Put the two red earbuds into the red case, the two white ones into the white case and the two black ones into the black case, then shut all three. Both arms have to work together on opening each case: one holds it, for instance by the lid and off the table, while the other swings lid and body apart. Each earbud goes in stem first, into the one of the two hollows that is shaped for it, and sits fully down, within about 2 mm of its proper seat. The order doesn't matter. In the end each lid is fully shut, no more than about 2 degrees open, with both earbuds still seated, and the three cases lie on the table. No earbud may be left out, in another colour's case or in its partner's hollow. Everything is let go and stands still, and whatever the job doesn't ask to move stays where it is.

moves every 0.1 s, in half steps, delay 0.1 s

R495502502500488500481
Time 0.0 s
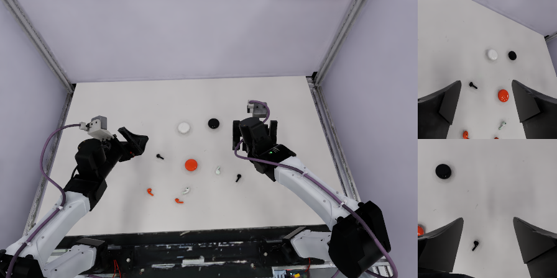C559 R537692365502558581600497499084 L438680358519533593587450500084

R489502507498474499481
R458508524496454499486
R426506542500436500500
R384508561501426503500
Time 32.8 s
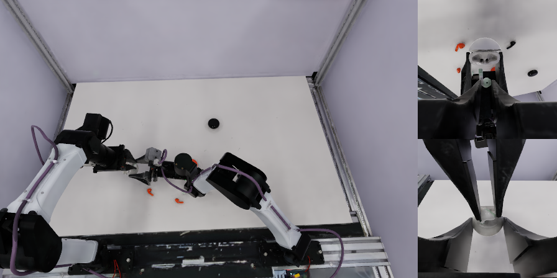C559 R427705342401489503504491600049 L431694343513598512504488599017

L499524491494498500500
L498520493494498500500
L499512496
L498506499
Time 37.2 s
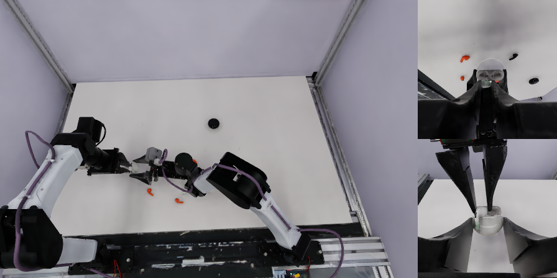C559 R427705342401490503504492600049 L425698342511599509503490599017

L503492497499502502490
L499484496499504508490
L489476502498504512485
R499504497 L480470508495504515485
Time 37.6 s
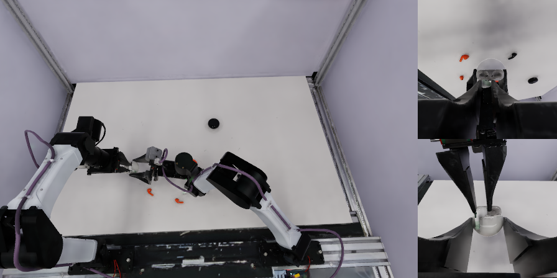C559 R427704343401488503504491599049 L425697343511599510503490599016

R501514496 L468470514493506521485
R504524495494500492490 L457472519491508525490
R504528495493500489490 L453484513491508525490
R504528495493500489490 L455496508492508523490
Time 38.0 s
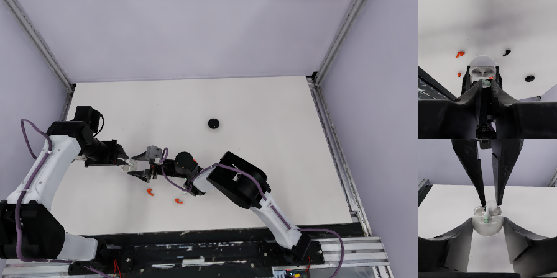C559 R427701343401485503505489599049 L424691347508599508505491599016

R504528495493500489490 L458506500493506521490
R504526495494500492490 L460508501493506519490
R504520495496500492490 L463504504496504518490
R503514497 L466506505499504516490
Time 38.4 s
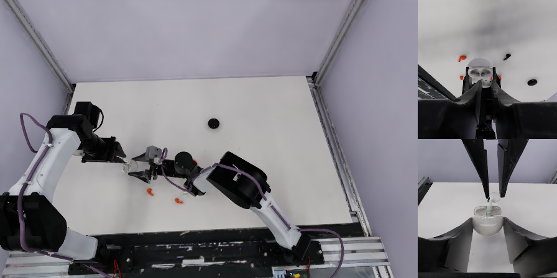C559 R427704343401488503504490599049 L422691348504600505508495600016

R501508496 L469510504499502515490
L470510500500502513490
L472510501500502513490
R500496500 L474508502500502513490
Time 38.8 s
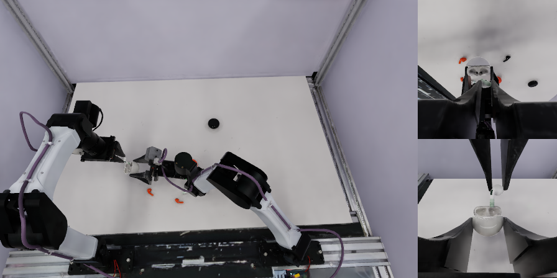C559 R427705342401491503504492600049 L421692349503600505509495599016

L477508500500502513490
L477508500500502513490
L477508500500502513490
L478508501501500511490
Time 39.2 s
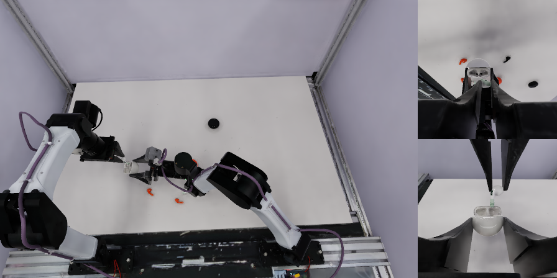C559 R427705342401490503504491600049 L420692349502600505510495599016

L483506500499500508490
L491506501
L496504501
hold
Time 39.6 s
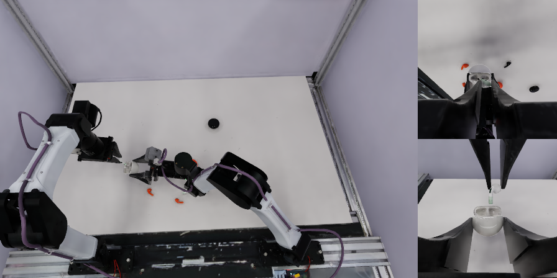C559 R427705342401490503504491600049 L418692349497600504510496599016

hold
hold
L505504504512508485490
L509506510520514473490
L516508508520514473490
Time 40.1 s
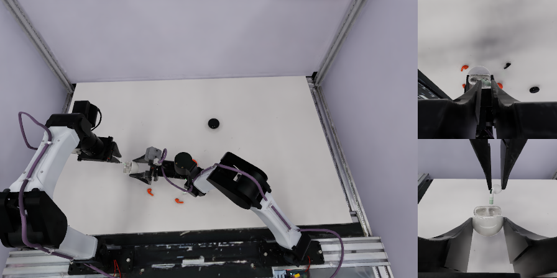C559 R427705342401490503504491600049 L417694349498600505511495599016

L526494509518512479490
R499494502 L534488512515512486490
R498494499 L535492508512508489490
R498494499 L537496504510506491490
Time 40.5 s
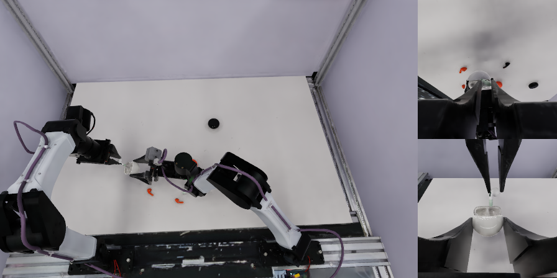C559 R427706343400491504505492600049 L416696349504599510513490599016

R499494497 L538500500507506492490
R497492497 L540502499505506491490
R497490497 L541504497503506491490
R497490497 L535502495503504491490
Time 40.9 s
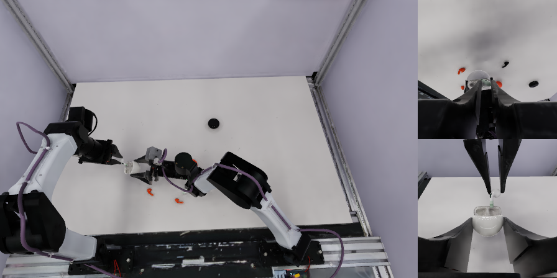C559 R428706343401491504505492600049 L418697350505599512515488598016

R497498497 L526496498503500491490
L522492499503500492490
L520492498503500492490
L520492498503500492490
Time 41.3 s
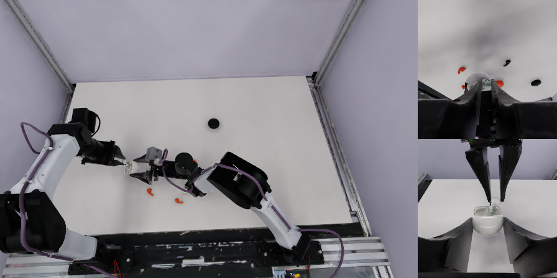C559 R427705343401490504505491599049 L419698350506599512516488598016

L520492498503500492490
L520492498503500492490
L518492498503500492490
L517494500502500494490
L513496498
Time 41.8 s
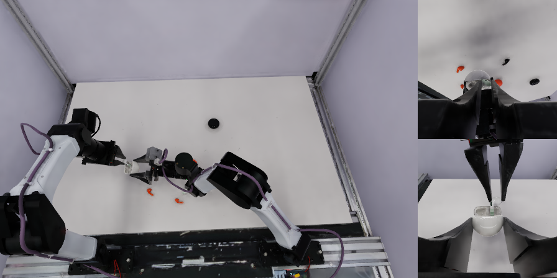C559 R427705343401490504505491599049 L420697350507599513515486598016

L505500498
L494500500
L494500500
L494500500
L494500500
L494500500
L494500500
L496500501
hold
L501496496500502500490
L505492491502504501490
L506488487
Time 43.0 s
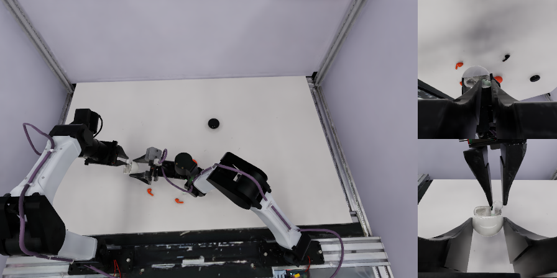C559 R427705342401490503504491599049 L422697349509599513515485598016

L510488482
R502506501 L511490481
R503508499 L514494479
R503510499 L515498480494504500490
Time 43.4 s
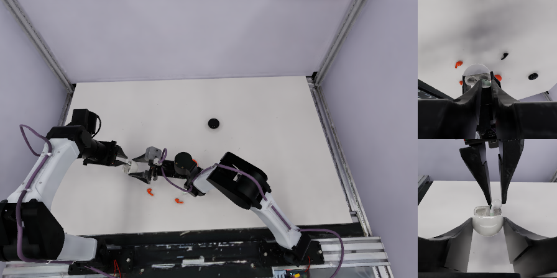C559 R427704342401489503504490599049 L422695349508598516515483597016

R502510501 L517500481494504500490
R502510501 L519504481494504498490
R502510501 L523506483494504498490
R502510501 L522510486495504496490
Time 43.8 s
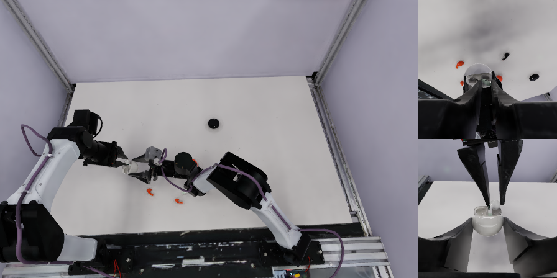C559 R427704342401489503504490599049 L422695348507599516515483597016

R502510501 L523514489495504496490
R502510501 L522516493494504494490
R503508503 L518516496494504494490
R503504503 L516514497496504494490
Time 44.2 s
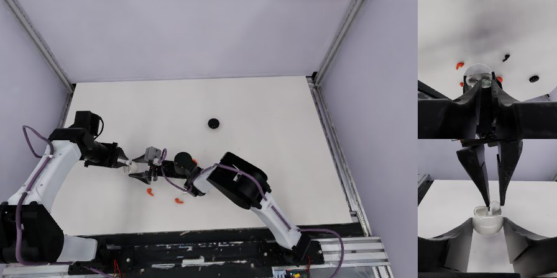C559 R427704342401490502503491599049 L422696348506599516514483598016

R502504501 L515516499496506494490
R502504501 L514518503496506494490
R502502501 L514516503496506494490
R502502501 L514516503494506494490
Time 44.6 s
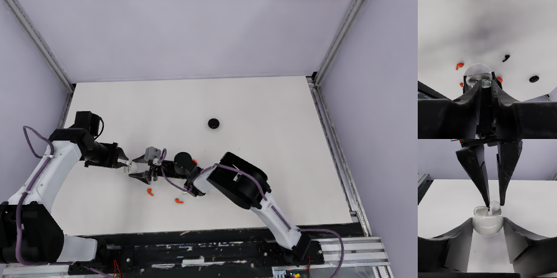C559 R427705342401490503504491600049 L422696348506599516514483598016

L515516501494506494490
L513514500493504495490
L513512500495504496490
L513512500495504496490
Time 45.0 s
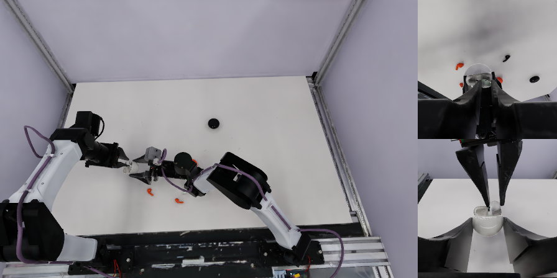C559 R427705342400491503504491600049 L423697348507599515514484598016

R500496500 L511510499497504497490
R500492500 L511506499497504497490
R498488499 L508502501
R498488499 L508500501
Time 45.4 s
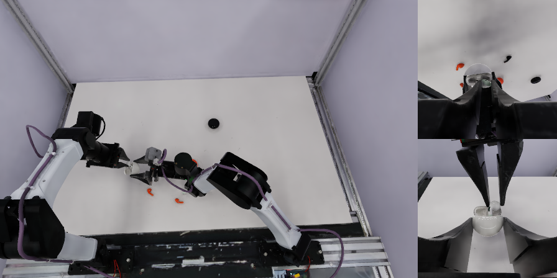C559 R427707342400492504505492600049 L423698348507599514514485598016

R498486499 L507500498
R498486499502500505490 L507498498
R496484499502500505490 L507498498
R496484499502500505490 L505498498
R496484499502500505490 L499490497499506497490
R498486499502500505490 L493482495498508499490
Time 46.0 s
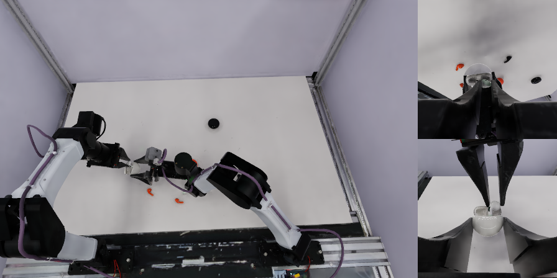C559 R428707343400492504505493600049 L423699348507599513515486598016

R496486499502500505490 L491478495496508499490
R497488497 L490478492
R497494497 L495480483
L500480475
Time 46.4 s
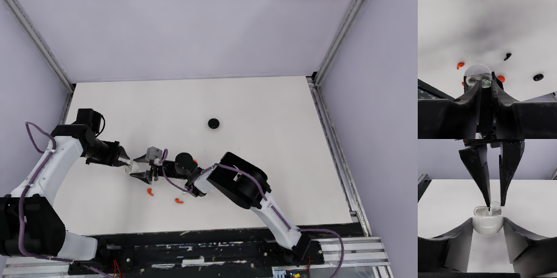C559 R427705343401489504505491599049 L423697349508599513520485597016

R497504497 L503480473
R498504499 L505478474
R498504499 L505478472
R498506499 L507480473
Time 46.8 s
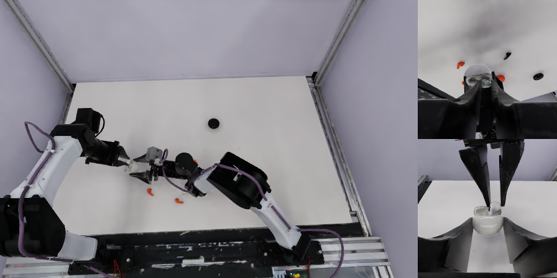C559 R427704343401489504505491599049 L423696349508599514520485597016

R498506499 L507484473
R498508499 L509486474
R498508499 L510492476
R498508499 L511498481
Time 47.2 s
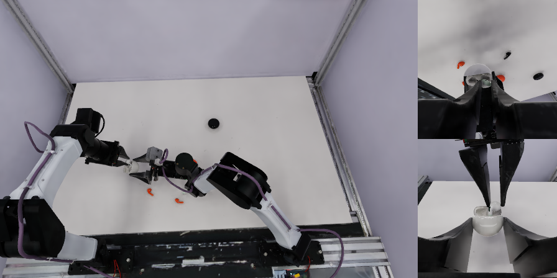C559 R427704343401488504505490599049 L423696349507599514520485597016

R498508499 L512502483
R498508499 L513506486495498496490
R498508499 L511512487495498496490
R498508499 L508514490495496496490
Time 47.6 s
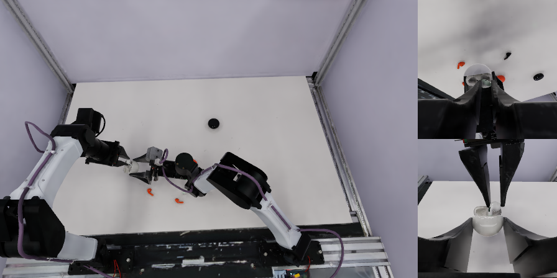C559 R427704343401488504505490599049 L424696349507599514520485597016

R498508499 L508514490495496496490
R498506499 L505514493496496494490
R498504499 L503516497495496496490
R498504499 L503516497495496496490
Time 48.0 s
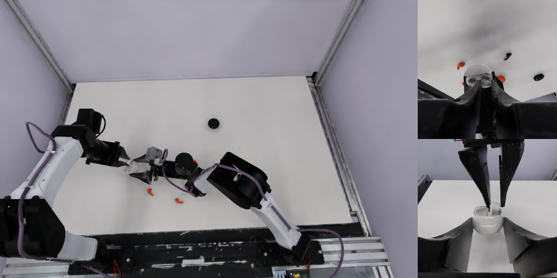C559 R427705343401489504505491599049 L424697349507599514520485597016

L504512495496496494490
L504508495498496495490
R498496499 L504506495498496495490
R498496499 L504506495498496495490
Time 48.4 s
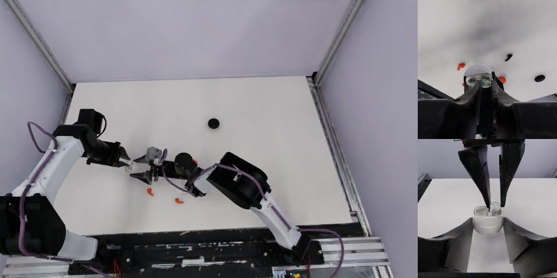C559 R427706343401491504505492600049 L424698349507599513520486597016

R498496499 L504506495498496495490
R498494499 L504506495498496495490
R498494499 L504504495498496495490
R498494499 L504504495498496495490
R500494500 L498496495498498495490
R500494500 L491488495498500495490
R498494499 L490484492
R498494499 L488480492
R500496500 L495476483
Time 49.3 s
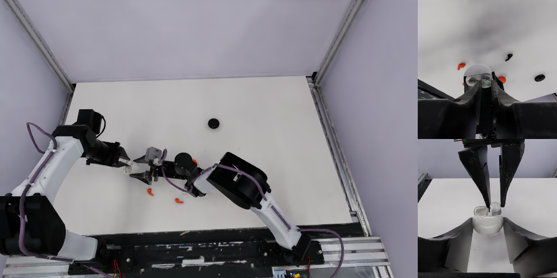C559 R427706342401491504505492600049 L423698349508599513520486597016

R501496503 L504472476498502499490
R503498503 L507470475
R503498503 L509468475
R503500503 L509470474
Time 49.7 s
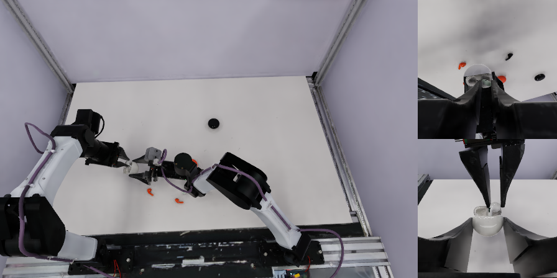C559 R427705342401490504505491600049 L423697348508599513520486597016

R503504503 L511474474
R502508505 L511478474
R502510505 L513482475
R502510505 L514488479
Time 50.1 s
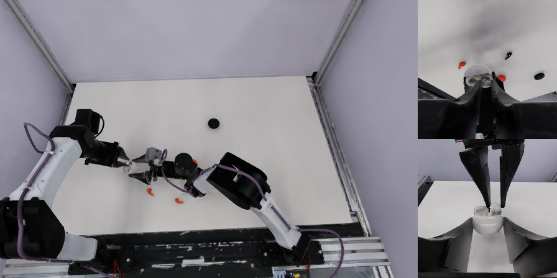C559 R427704342401488503504490599049 L423696348507599514521485597016

R502510505 L514494484
R502510505 L515500486
R502510505 L516504491
R502510505 L515504488495500496490
R502510505 L511508491495498496490
R502510505 L510512495495498496490
R502510505 L510512497496498494490
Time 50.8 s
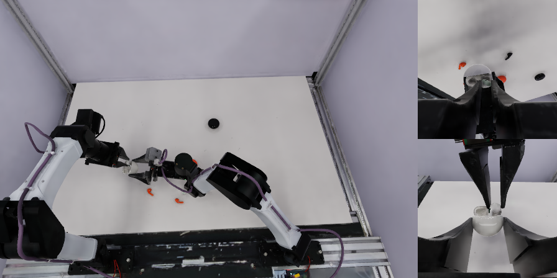C559 R427704342401488503504490599049 L423696348506599514521485597016

R502510505 L507514498496498494490
R502508505 L506514502496498494490
R502504505 L506512500496498494490
R503504503 L506510500498498495490
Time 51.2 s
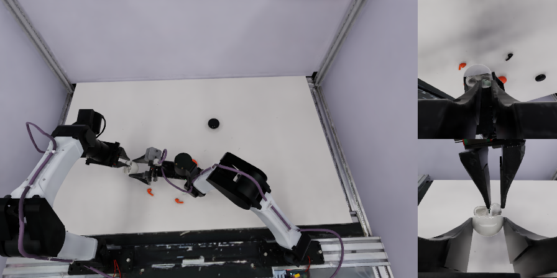C559 R427705342401490504505492600049 L423697348506599513521486597016

R503500503 L504506499
R503498503 L504504499
R503498503 L504504499
R503498503 L505504498
R503498503 L504504499
R503498503 L504504499
R503498503 L505504498499500497490
R503498503 L505502498500502500490
R503498503 L507506498
R503498503 L511508498
R503498503 L513512498
R503498503 L515514499
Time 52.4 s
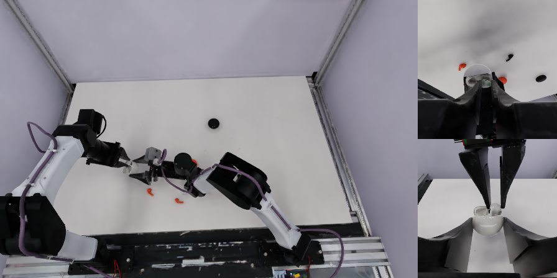C559 R427706342401491504505492600049 L424698349506599513521486597016

L514514496
R501496498 L513512494
R501494498 L511510493
R501494498 L511510493
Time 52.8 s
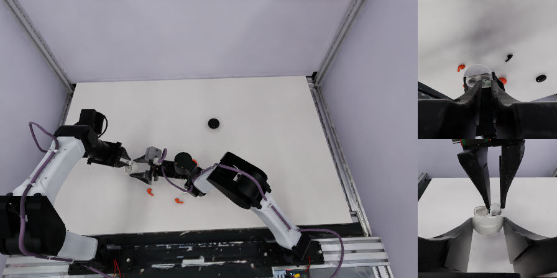C559 R427706343400491504505492600049 L424698349506599514522485596016

R501494498 L511510493
R501494498 L511510493
R499494497 L511508493
R501494498 L511510493
R501494498 L503508497494502485490
R501494498 L496506501495504473490
R501494498 L496504501495504473490
R499492497 L498504499493506464490
R499492497 L498504499494508462490
